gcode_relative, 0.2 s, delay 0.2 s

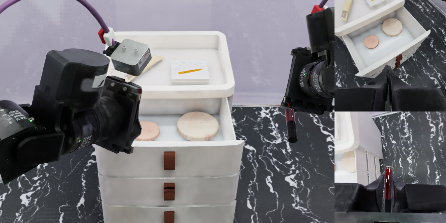R 394 -225 279, 81 3 -58, -9 -98 -18, 15. L 298 50 298, 79 -47 -38, -52 -86 -1, 1. Camera -241 5 737, 80 -1 -60, 0 -100 1

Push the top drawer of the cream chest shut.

T1 G91 G1 X0.0 Y0.0 Z0.0 A0.0 B0.0 C0.0 S8.1
T2 G91 G1 X8.8 Y-3.6 Z-31.5 A0.7 B0.2 C-1.2 S0.0
